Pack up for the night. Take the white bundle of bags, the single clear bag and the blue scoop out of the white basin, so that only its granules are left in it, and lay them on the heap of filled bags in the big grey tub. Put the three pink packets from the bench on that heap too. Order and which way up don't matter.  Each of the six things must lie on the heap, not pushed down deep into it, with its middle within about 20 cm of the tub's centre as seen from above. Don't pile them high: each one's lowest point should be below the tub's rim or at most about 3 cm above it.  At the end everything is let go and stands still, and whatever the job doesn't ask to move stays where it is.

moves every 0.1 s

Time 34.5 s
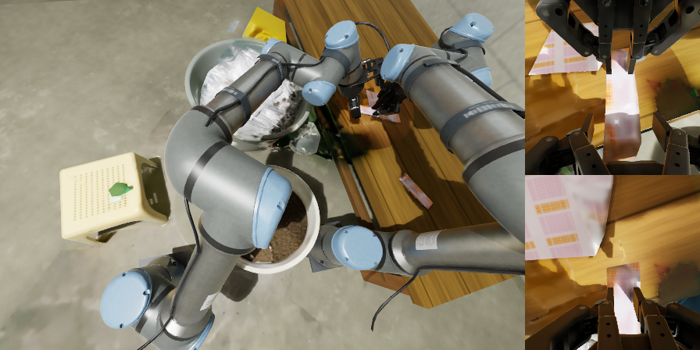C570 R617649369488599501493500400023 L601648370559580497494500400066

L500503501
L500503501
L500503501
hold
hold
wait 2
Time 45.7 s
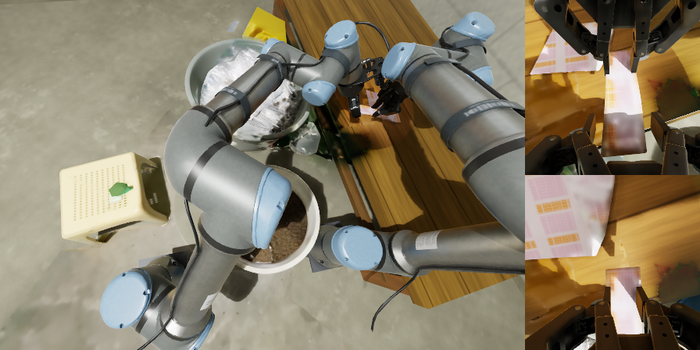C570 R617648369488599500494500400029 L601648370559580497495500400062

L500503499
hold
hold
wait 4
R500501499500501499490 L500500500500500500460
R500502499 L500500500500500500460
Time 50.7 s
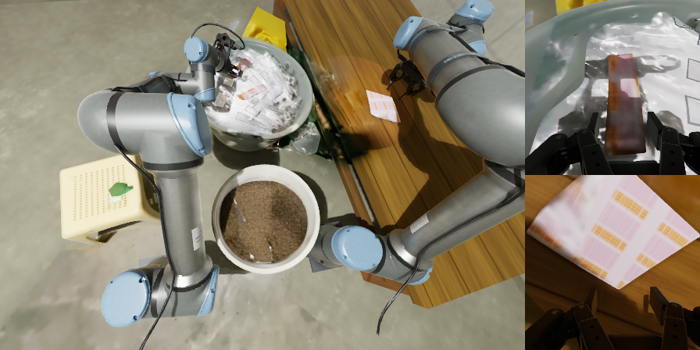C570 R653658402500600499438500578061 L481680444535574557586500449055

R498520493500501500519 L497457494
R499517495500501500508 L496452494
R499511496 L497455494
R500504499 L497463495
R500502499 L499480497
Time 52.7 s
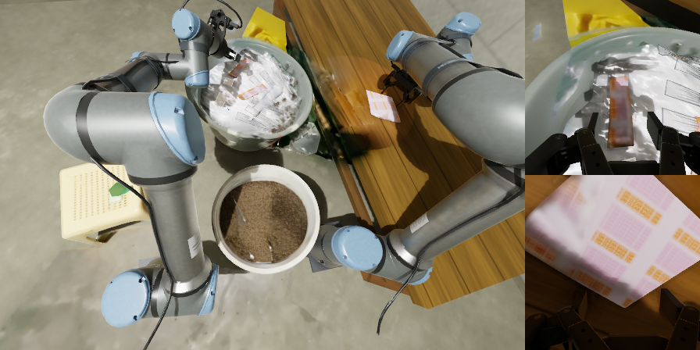C570 R652665399500600499438501579080 L480659441535574558586500449055

R500502500
R500502500
R500500500
hold
R500499500
R500498500
hold
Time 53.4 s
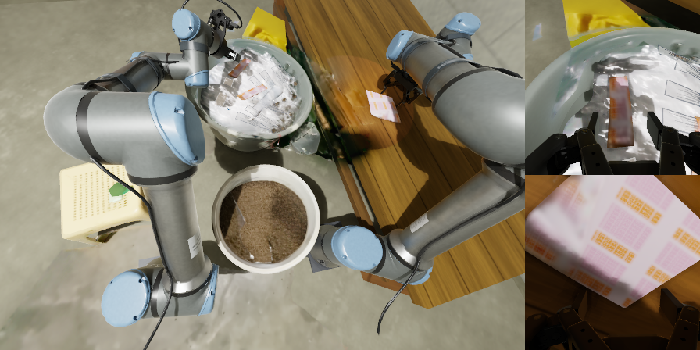C570 R652665399500600499438501579080 L480659441535574558586500449055

hold
hold
R500496501 L511499490504506500500
R500494500501499500500 L523499480509512501500
R499495499 L540499465515521501500
R497497497 L550499459519525501500
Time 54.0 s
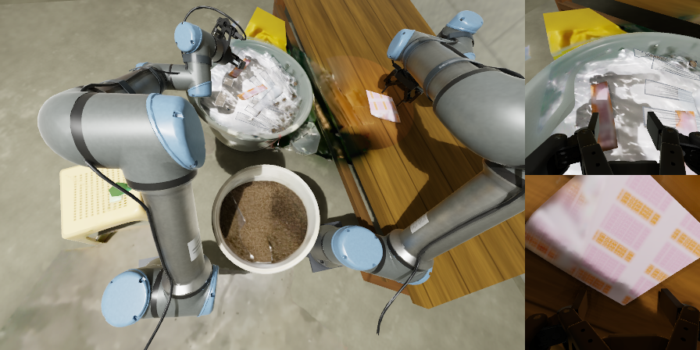C570 R652664399500600500437500578080 L489658434544567560576508435055

R489500491 L555499453521529500500
R482499486 L556499452521529501500
R476499481 L556499451521529501500
R476499479 L557499451521529501500
R475499478 L556500451521529500500
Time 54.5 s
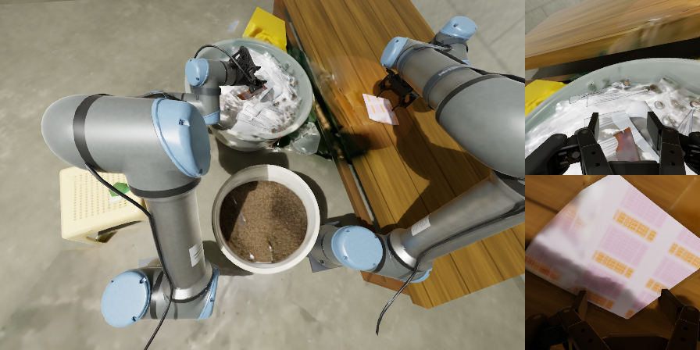C570 R644664392500600500438500578080 L514656413570547553540536416055

R475499477 L556503450521529501500
R474499477 L556503450521529501500
R474499477 L556502450521529501500
R475499478 L555502450521529500500
R475499478 L555502450521529500500
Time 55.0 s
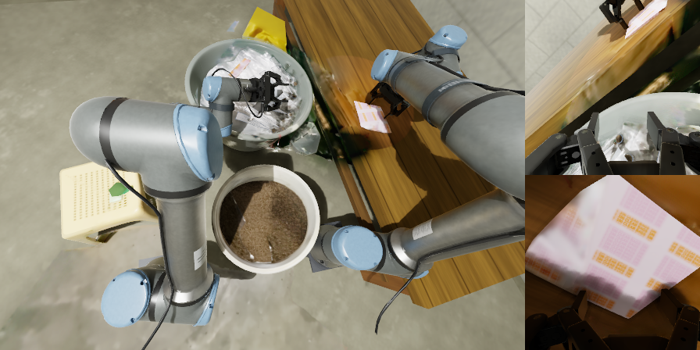C570 R633664381500600500438500578080 L540655391590533530501565424055

R475499477 L555503450521529501500
R474499477 L556502451521529501500
R475499477 L555502450522529501500
R475499477 L555501450522530501500
R475499477 L553503452522530501495
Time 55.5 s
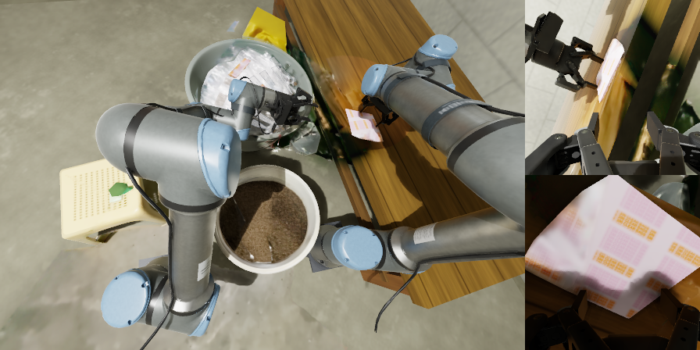C570 R622664371500600500438500578080 L565656369595531496471586457054

R474499477 L551502454522530501495
R478500481 L544509462522530500500
R481500483 L538513467522530500500
R489500491 L528517479519526500500
R495499496 L521520484516522501500
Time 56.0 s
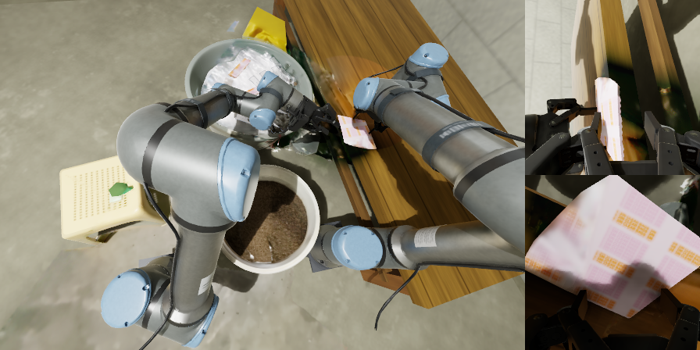C570 R614664363500600500437500578080 L582658354587537468461592501049

R503483502 L513518491512516501500
R507467504 L509515492509512501500
R507451503 L504510496504506500500
R505448501 L502506498
R502456499 L501504499
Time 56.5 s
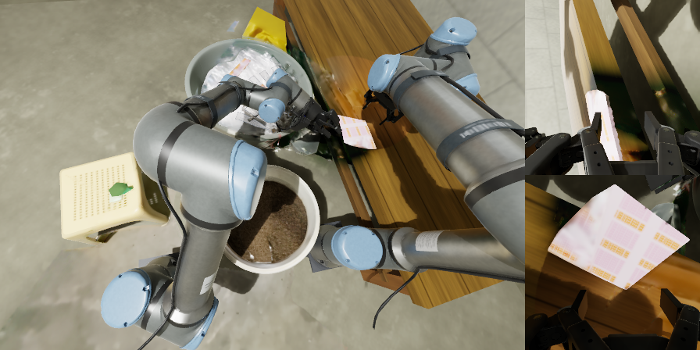C570 R616650364500600500437500578080 L586663352581542459463591519049

R502466499 L500503499
R500483499 L500503499
R500492500 L500502499
L500502499
hold
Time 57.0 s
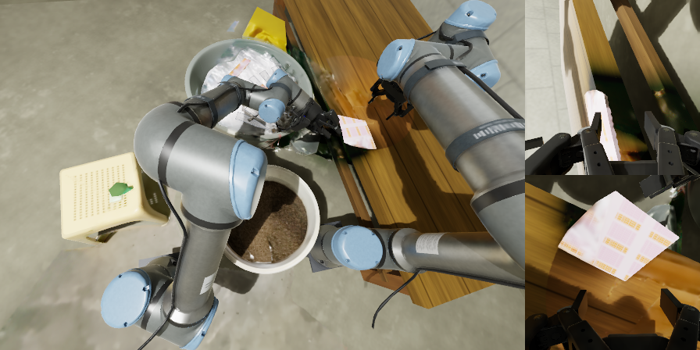C570 R616641364500600500437500578080 L586664352581542459463591518049

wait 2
L510500495
L519500490
L526500487
L526499488
L522499490
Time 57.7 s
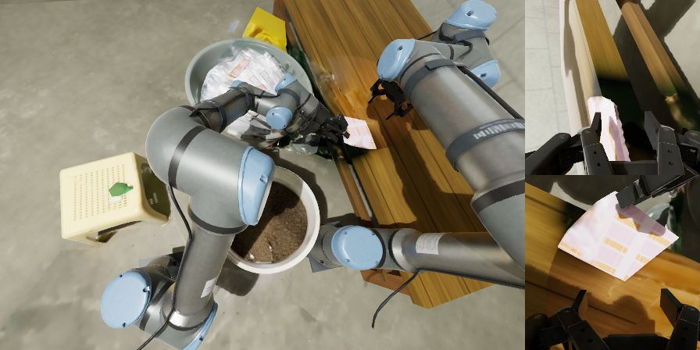C570 R616641364500600500438500578080 L595664347581542459462591518049

L519499491
L510499496500500500460
L505498499500500500460
L498487502500500500460
L496477503500500500466
